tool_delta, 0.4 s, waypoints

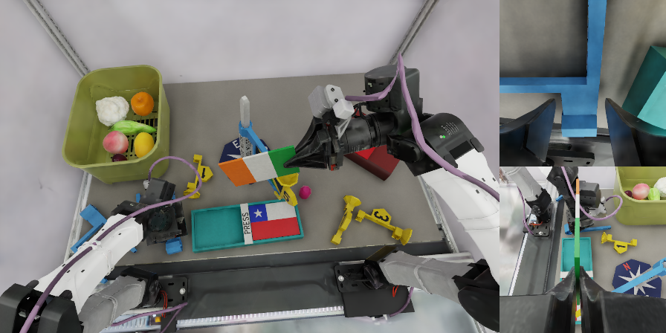R 72 443 235, -96 26 -12, -12 3 99, 4. L -236 790 171, -5 98 20, 96 -1 26, 60. Camera 816, -1 89 45, 100 1 0

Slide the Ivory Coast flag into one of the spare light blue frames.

R500500499501500500496 L495498502501499501501
